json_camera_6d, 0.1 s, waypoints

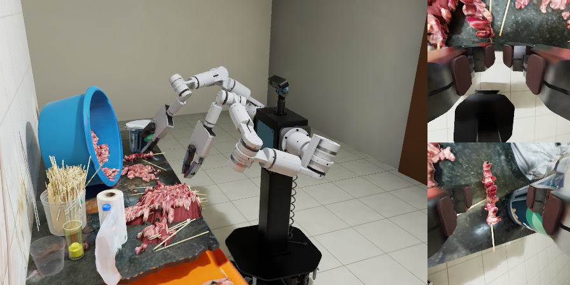R -406 6 2193, -59 55 58, -16 -79 59, 101. L -140 165 1901, -39 84 37, -34 -50 79, 25. Base. Head 0 26. Camera 1640, 0 -94 -34
{"right": {"position": [-0.406, 0.006, 2.193], "rotation": [-0.788, -0.254, -0.560, -0.162, -0.793, 0.587], "gripper": 0.101}, "left": {"position": [-0.140, 0.165, 1.901], "rotation": [-0.856, -0.181, -0.485, -0.343, -0.504, 0.793], "gripper": 0.025}, "base": [0.000, 0.000, 0.000], "head": [0.000, 0.459]}

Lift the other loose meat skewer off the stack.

{"right": {"position": [-0.406, 0.006, 2.193], "rotation": [-0.788, -0.255, -0.561, -0.163, -0.792, 0.588], "gripper": 0.101}, "left": {"position": [-0.130, 0.168, 1.902], "rotation": [-0.861, -0.203, -0.466, -0.318, -0.501, 0.805], "gripper": 0.025}, "base": [0.000, 0.000, 0.000], "head": [0.000, 0.459]}
